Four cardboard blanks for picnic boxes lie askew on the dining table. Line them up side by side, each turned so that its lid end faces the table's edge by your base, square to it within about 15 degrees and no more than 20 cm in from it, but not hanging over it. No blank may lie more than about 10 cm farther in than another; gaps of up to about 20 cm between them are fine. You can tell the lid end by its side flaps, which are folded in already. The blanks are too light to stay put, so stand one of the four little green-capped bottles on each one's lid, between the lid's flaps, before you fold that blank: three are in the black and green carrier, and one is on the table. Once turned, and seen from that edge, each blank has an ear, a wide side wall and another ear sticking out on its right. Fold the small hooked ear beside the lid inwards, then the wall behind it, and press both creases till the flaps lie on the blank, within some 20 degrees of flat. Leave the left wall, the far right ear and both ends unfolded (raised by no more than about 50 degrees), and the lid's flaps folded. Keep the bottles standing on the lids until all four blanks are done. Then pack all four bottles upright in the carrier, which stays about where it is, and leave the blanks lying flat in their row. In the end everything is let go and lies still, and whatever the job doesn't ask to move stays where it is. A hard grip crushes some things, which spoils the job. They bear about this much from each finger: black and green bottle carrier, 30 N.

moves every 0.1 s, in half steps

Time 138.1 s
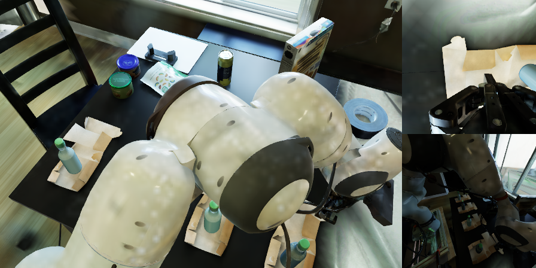C555 R582720335481598495461488409000e508582302

R499456499500500500514
R497412497500500500507
R493350496500500500521
R484298493501500501513
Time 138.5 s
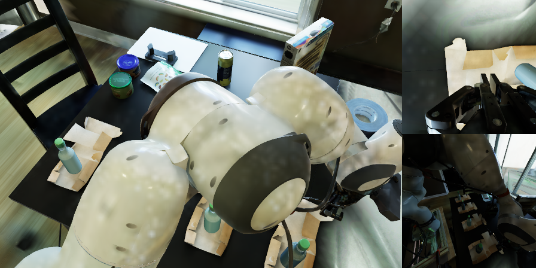C555 R584711335482598494461488409015e505578300

R462304470503498497529
R439332448506498494519
R398410398509494486515
R362478358509490480506
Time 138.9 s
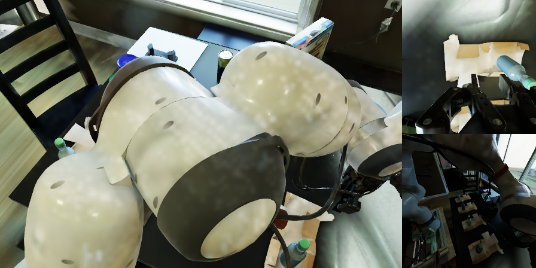C555 R583688328489599495462491408042e494564290

R349516348511488477500
R346524357513484479500
R379510409511486486500
R415494457511486492500
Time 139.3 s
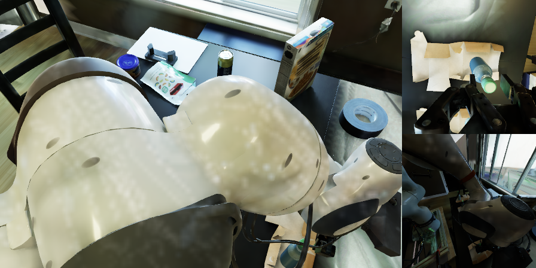C555 R568693308499600496464496407044e483555276

R448484493510490496500
R470484504508492497500
R480490503507492499500
R482494501504492499500
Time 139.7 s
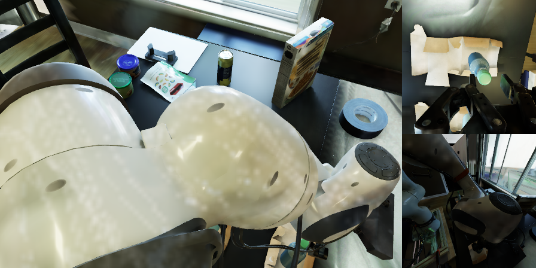C555 R565692308500600498466498406044e480553272

R482496499504492499500
R483494500504494499500
R487494499
R493494499
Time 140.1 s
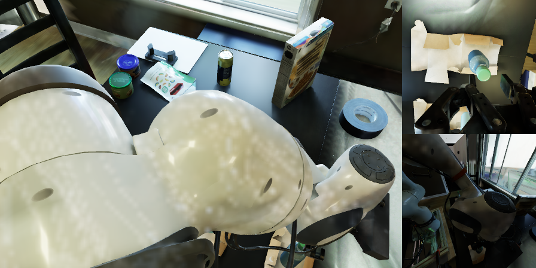C555 R563691308500600500468500405044e479552270

R497496500
R501498499
R504500499
R504502499
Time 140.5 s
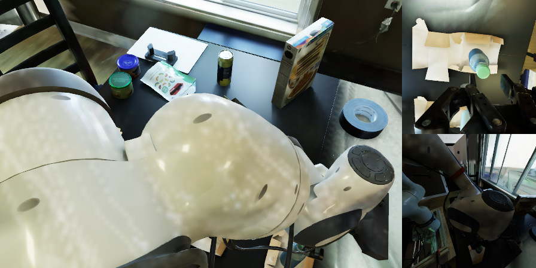C555 R562691308501600501469501405044e478552269

R504504499
R504502499
R503502500
R503502500
R503502500
R503502500
R507530504
R511558509501500499500
R510576510
R506584508
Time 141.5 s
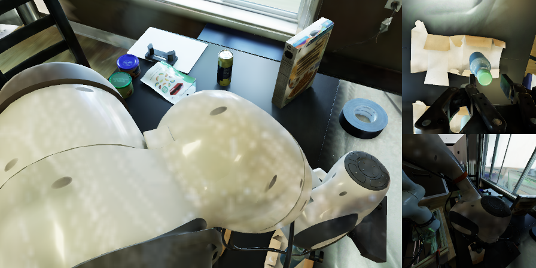C555 R563696308502600501469501405044e481553273

R500568508
R500550508
R503526508
R504512510
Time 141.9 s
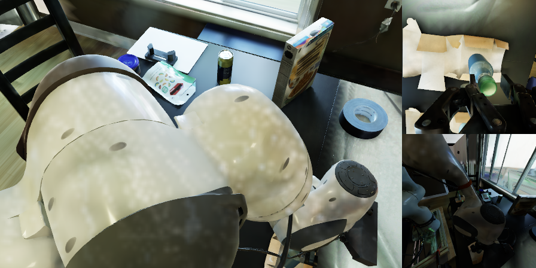C555 R563703308502600499470500405044e485556279

R504502510504502501460
R501500510504502501460
R499500507503502503460
R496502507501502504470
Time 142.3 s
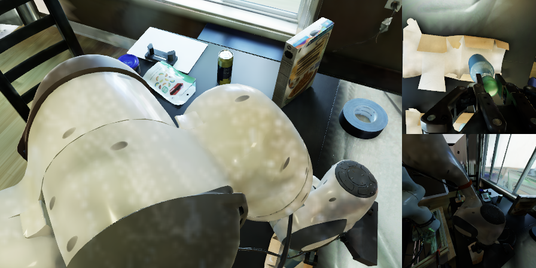C555 R563703308502600499470500405025e485556279

R496480507501502504474
R496458507501502504474
R494434508501502504474
R494412511
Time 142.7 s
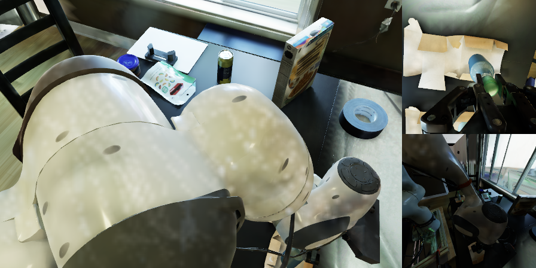C555 R563702308501600499471499404025e485556278

R484390541503502503490
R473376569503498503490
R459378612503492503490
R449384641503486503490
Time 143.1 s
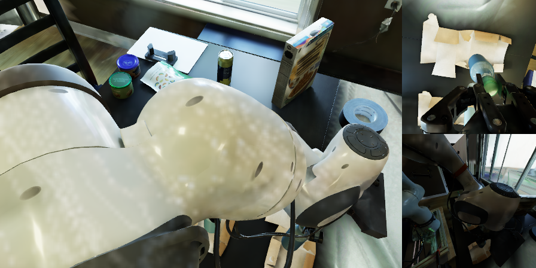C555 R562688315501600499474500403025e478552271

R446394655501482504490
R447402657500480503490
R453406654497480503490
R456406654497482503490
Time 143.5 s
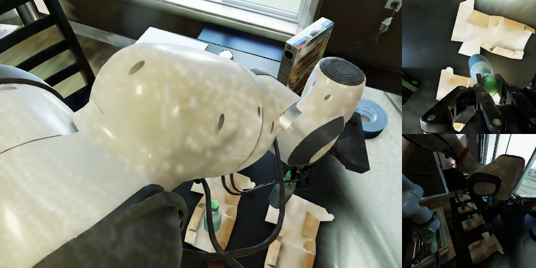C555 R553672342501600501489501401025e473551272

R459406654497482503490
R461410657497482503490
R461416660497480503490
R461420663497480506490
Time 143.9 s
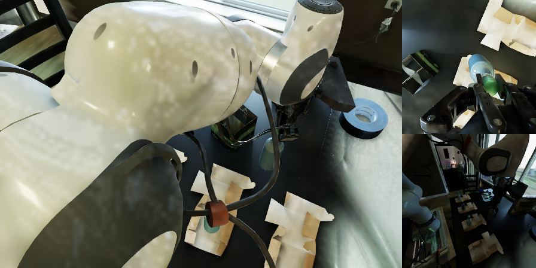C555 R547659364503600501503501400025e472552277

R461436668497482506490
R460448672497482506490
R457472678497480508490
R454488681497478508490e520562633
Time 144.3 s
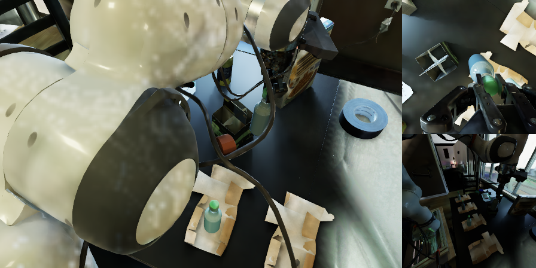C555 R541651387504600501515500401025e474556288

R454500684497478508490e520576641
R457502684497476508490
R460508675499474507490
R464514665499474507490
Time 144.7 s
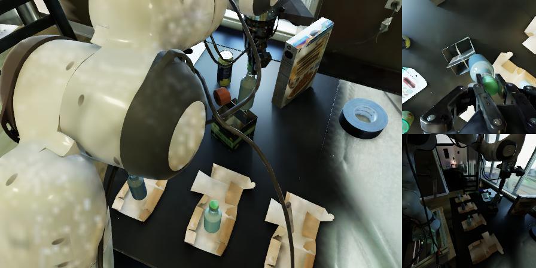C555 R534651410504600500526499404025e476565305

R471532639499478507490
R476546615499482510490
R483542582499488510490
R486532557499492510490
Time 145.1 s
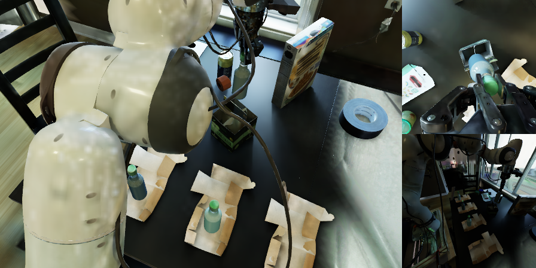C555 R532658425504600499534498406025e478576317

R489512537501494510490
R487498524501496510490
R484490516503498511490
R484488513503498511490
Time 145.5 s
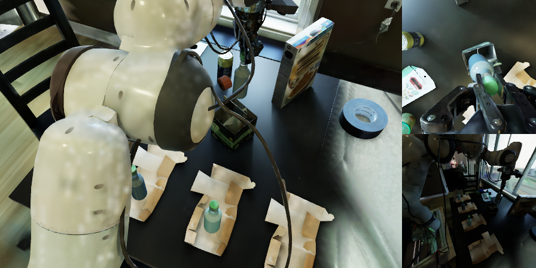C555 R532660427505600499536498407025e478579320

R484492510503498511490
R484494507501500513490
R489496506501500510490
R494498506500500506490
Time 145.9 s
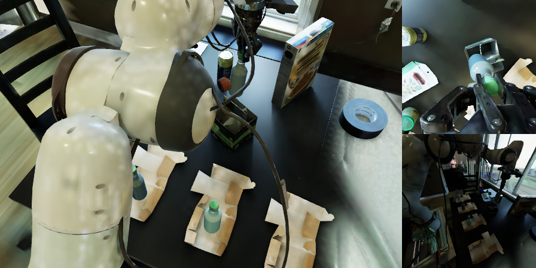C555 R530658428501600500536500407025e479580320

R499502504
R499504504
R500502503
R499500501
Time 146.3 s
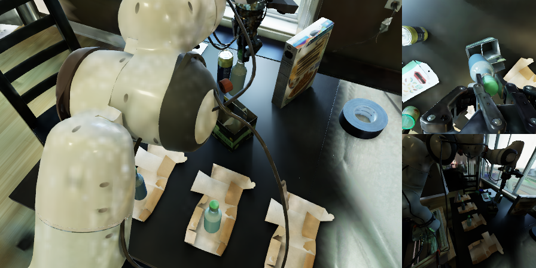C555 R530659429500600500536500407025e480581320

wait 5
R507502499500500497490
R513504501500500494490
R511526500500500494490
R511546500501500493490
R510568499501500493490
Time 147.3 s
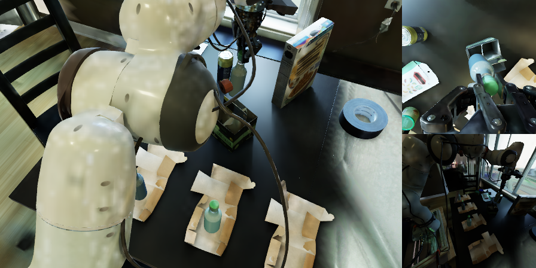C555 R530661429500600500536500407025e480581321

R506580497501500493490
R503580494500500494490
R499574496
R497564497503500494490
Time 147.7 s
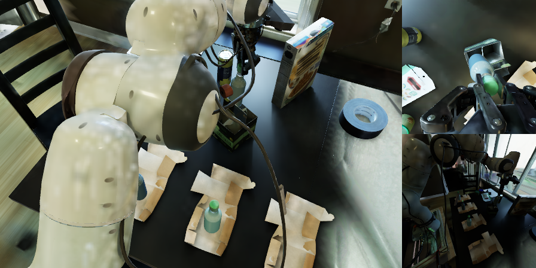C555 R531673428500600499536499407025e480583322

R499558499503500494490
R499558499503500494490
R499560499503500494490
R500574500503500494490
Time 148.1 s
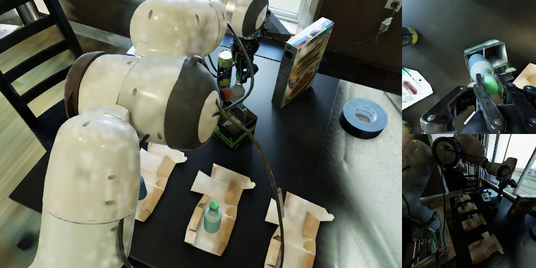C555 R531680428501600499536499407025e480585323

R499588501
R497596500
R497596500
R499586501
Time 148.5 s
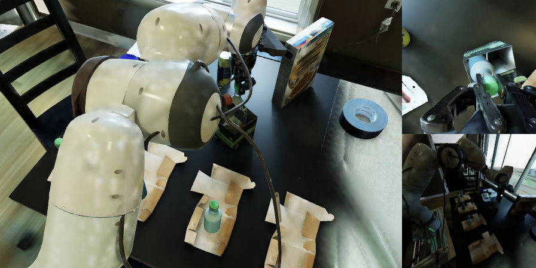C555 R531694428501600498536498407025e481589326

R499576501
R497556503
R496542501
R496522501
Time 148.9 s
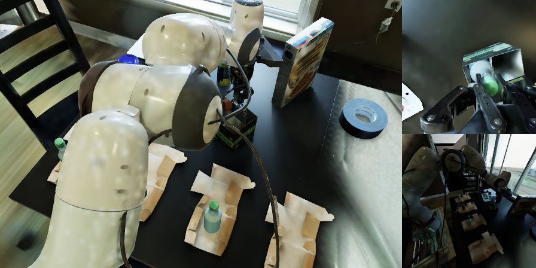C555 R531703428502600498536497407025e481593328

R496510501
R496504501
R497502500
R497502500
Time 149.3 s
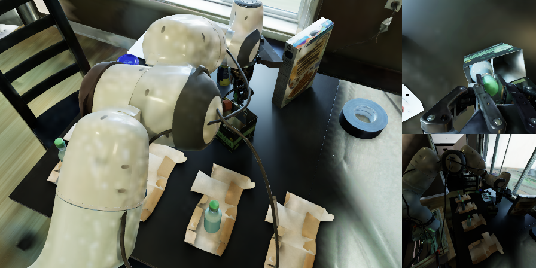C555 R531704428502600499536498407025e481593328

R496502499
R496502496
R494502494
R494502494
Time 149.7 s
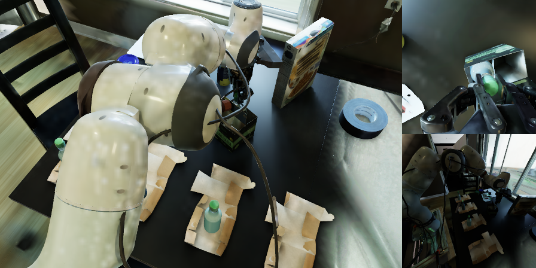C555 R531704428503600500536499407025e481593328

R497502494
R499502496
R499502496
hold
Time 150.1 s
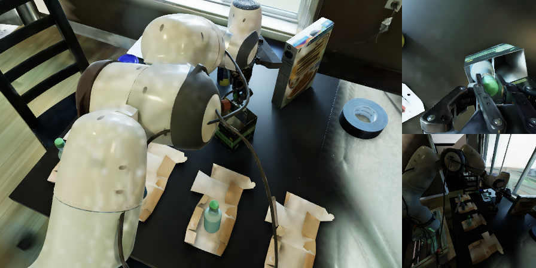C555 R530704428503600501536500407025e481592328

hold
R500502497499500501518
R500500497499500501518
R500502497499500501518
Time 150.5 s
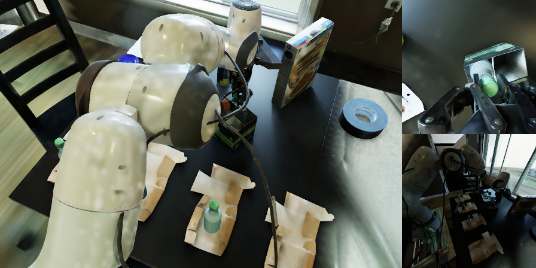C555 R530704428503600500536499407038e481592328

R501500499499500501510
R503472503
R503446503
R501422493
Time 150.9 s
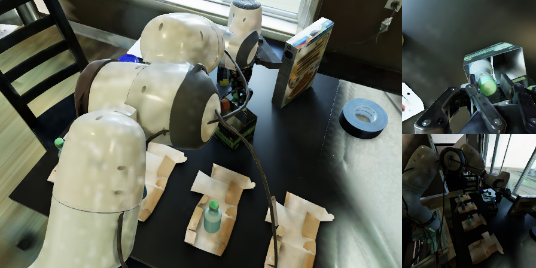C555 R530702428502600500536500407043e480590327

R497408483
R485420433497502500500
R472438384497504500500
R458468330497506500500
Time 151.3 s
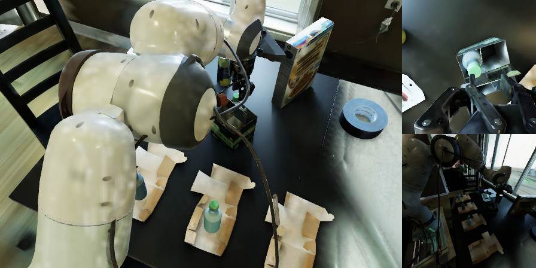C555 R530692423502600500535500406043e479583323

R450488299500508500500
R444496285500510500500
R440494281501510499500
R440488286503510497500
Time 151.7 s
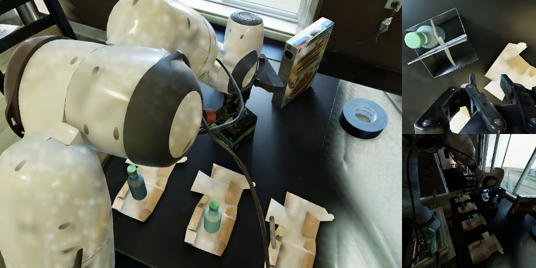C555 R523693392499600498528499404043e474565305

R441484293503510497500
R442482298504510496500
R445480303504510496500
R447480308504510496500
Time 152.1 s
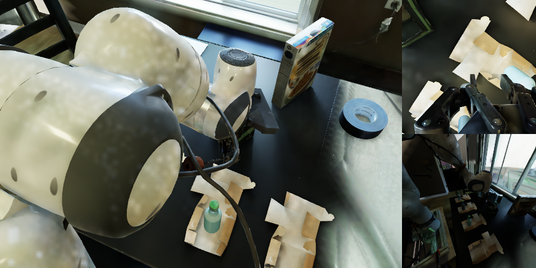C555 R515694362498600497522498402043e470554285

R448478312507510496500
R455478333507508496500
R462476349508508494500
R480476407508506494500
